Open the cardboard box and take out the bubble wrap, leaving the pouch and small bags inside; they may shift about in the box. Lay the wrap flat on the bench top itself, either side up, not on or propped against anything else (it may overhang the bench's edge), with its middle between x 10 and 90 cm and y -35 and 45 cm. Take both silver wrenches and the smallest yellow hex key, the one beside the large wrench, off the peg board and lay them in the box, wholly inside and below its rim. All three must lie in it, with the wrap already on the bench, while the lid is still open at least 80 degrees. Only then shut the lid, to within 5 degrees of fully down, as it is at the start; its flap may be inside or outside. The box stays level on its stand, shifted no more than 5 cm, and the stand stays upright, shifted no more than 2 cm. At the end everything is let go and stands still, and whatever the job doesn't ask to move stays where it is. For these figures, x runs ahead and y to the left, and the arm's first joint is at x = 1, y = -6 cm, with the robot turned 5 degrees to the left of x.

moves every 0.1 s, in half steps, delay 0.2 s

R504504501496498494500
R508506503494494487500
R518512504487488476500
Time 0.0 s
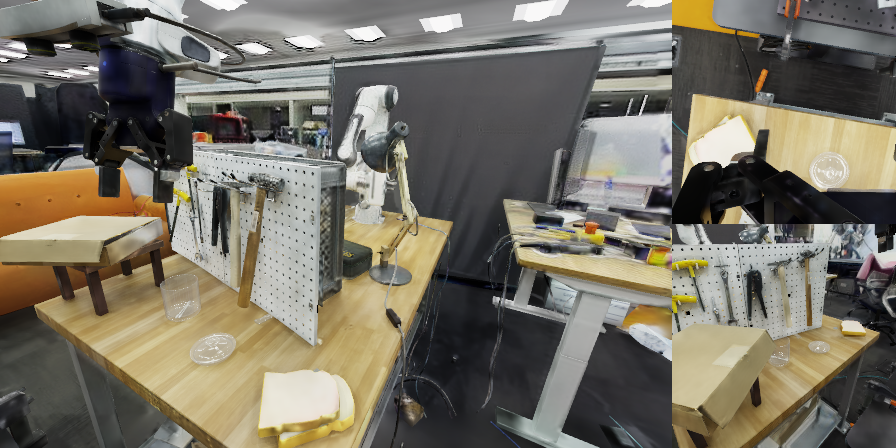C518 R439524332494597476406503533088e378428252

R525518507483486464500
R527522512480482456500
R528524517479480452500
R527520525484478451500
R526514533486476450500
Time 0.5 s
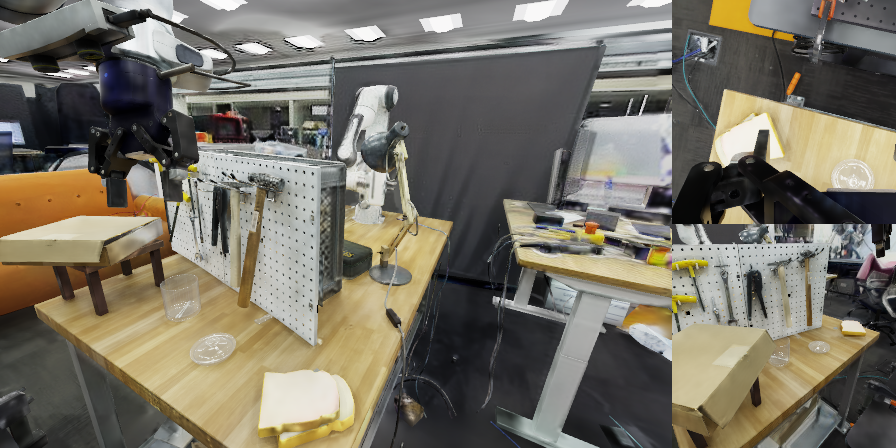C518 R442526334515593467405524522088e378427255

R524510539490474452500
R520506544493472450500
R512504554498468452495
R506502560500466455495
R497500565503464456495
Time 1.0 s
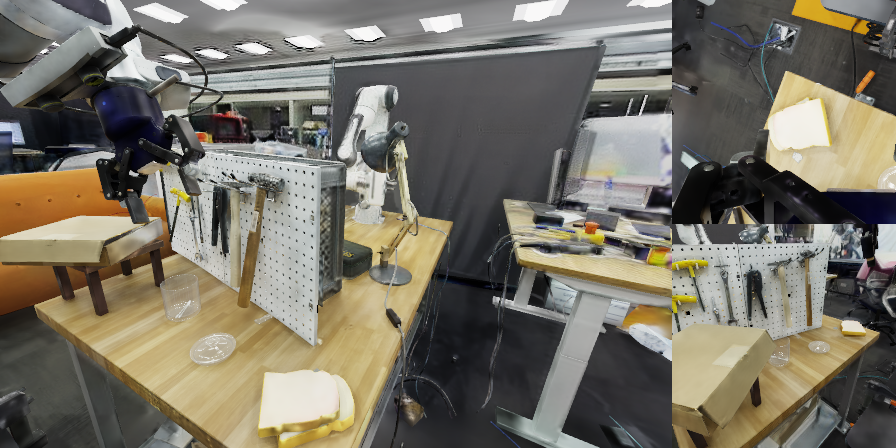C518 R446528340545582465413550505087e377426259

R493500570505464457500
R483500575506462460500
R474500578509460463500
R464502580511458466500
R457502582512456468500
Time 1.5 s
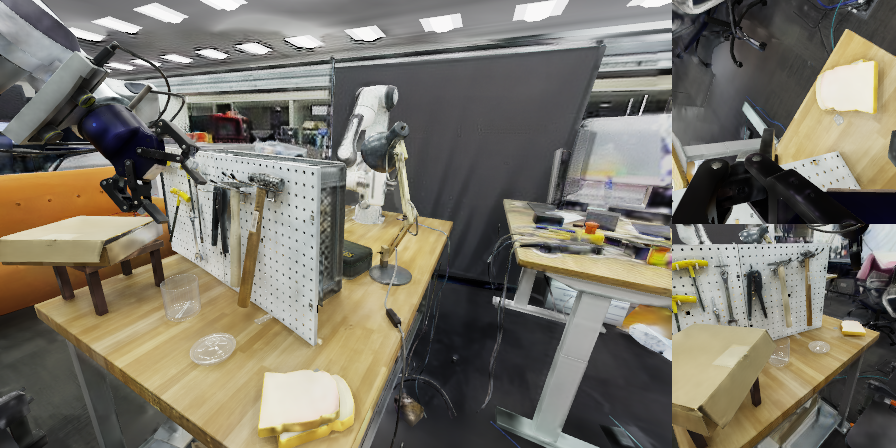C518 R444528355574565482433573486082e375426263

R447504581513456471500
R441506579513456475500
R454506556511466483500
R449506552510466484500
R444506554512464485500
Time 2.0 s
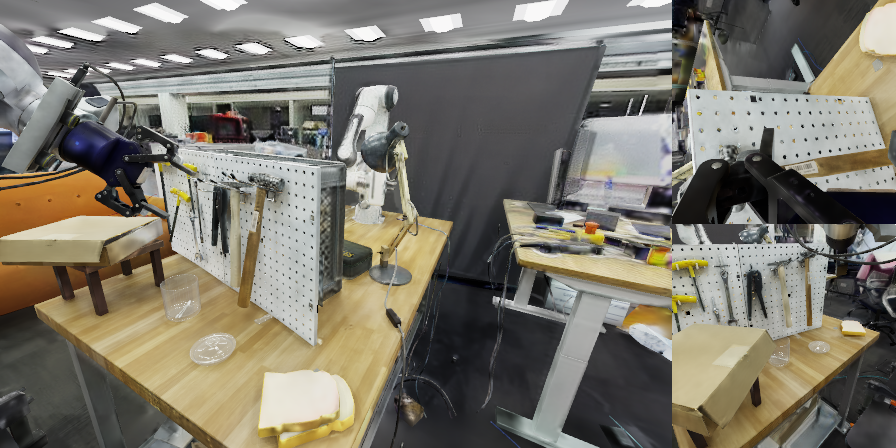C518 R435528369586551509452584476082e374426265

R446506548511468487500
R438510547510466489495
R431512549510464489495
R435510544510468491500
R428514540509466493500
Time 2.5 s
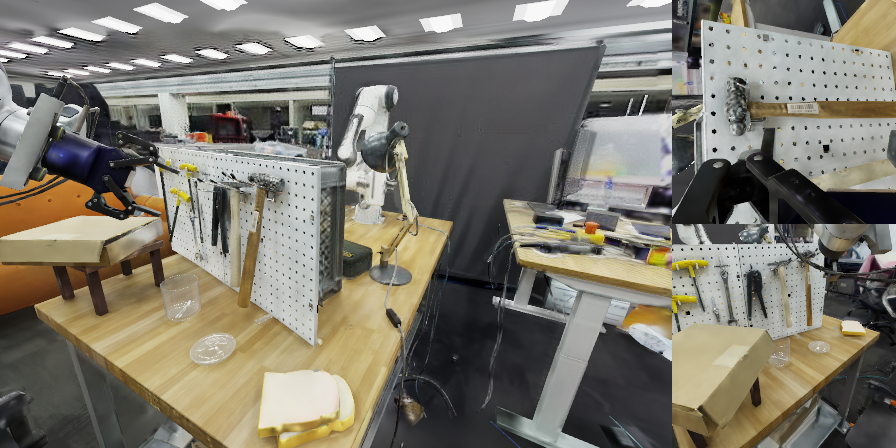C518 R425529378586544527464589472079e374426266

R422516539510464495500
R424516534510464495500
R418518532510464495500
R414520530508462496500
R415520528508464496500
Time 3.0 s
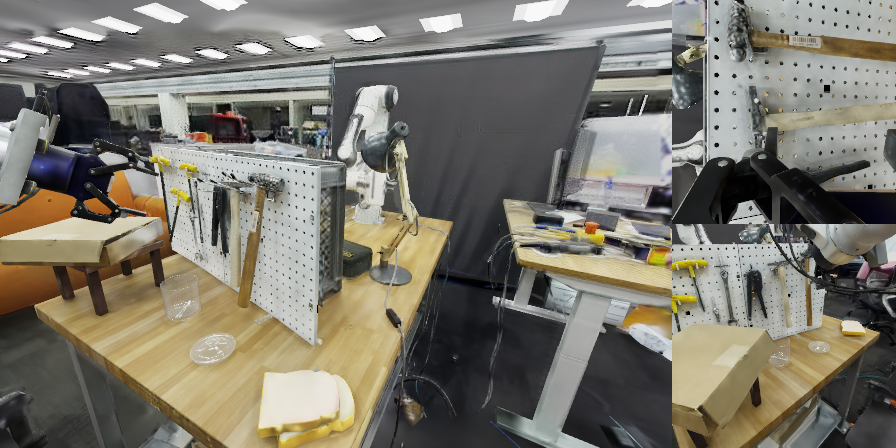C518 R411531386579538548475592470077e373426268

R413522523507464498500
R408524517506462500500
R409524515506462500500
R407524508506462502500
R405526503503462503500
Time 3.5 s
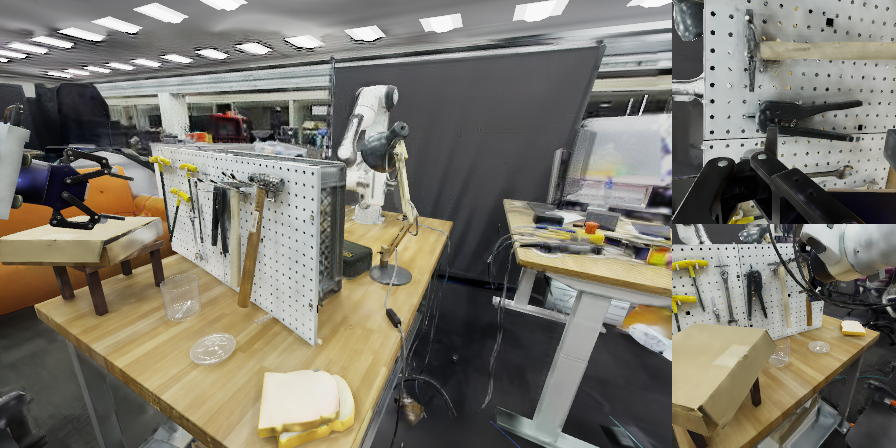C518 R393535391565534568485594468077e373426270

R404528501503464503500
R403528496503464503500
R402530494503462503500
R401532491502462505500
R404532484500462506495
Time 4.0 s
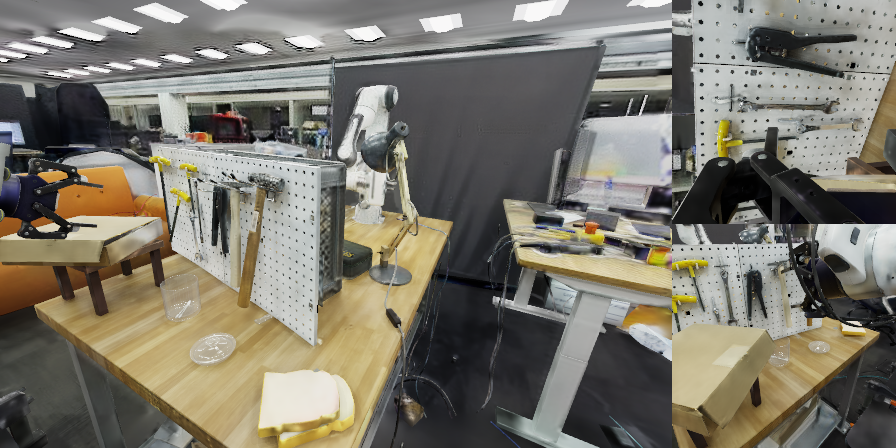C518 R376540391547533582492594467077e373426271

R404534477498462506495
R405534474498462506500
R432524477499474504500
R436524476498476506500
R438522477498476506500
